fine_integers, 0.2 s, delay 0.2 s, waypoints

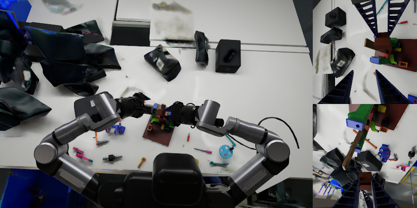R 392 1 343, 31 52 -80, -95 17 -26, 23. L 431 85 369, 40 -59 -70, -84 7 -54, 46. Camera 55 48 1298, 38 0 -93, 4 -100 2
39243,121,34307,-16920,18545,2444,2342,43145,8471,36945,17338,-22679,11960,4631

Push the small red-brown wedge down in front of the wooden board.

42513,-1275,36308,-18024,15684,1987,0,40928,4594,39773,18081,-21221,10951,4724
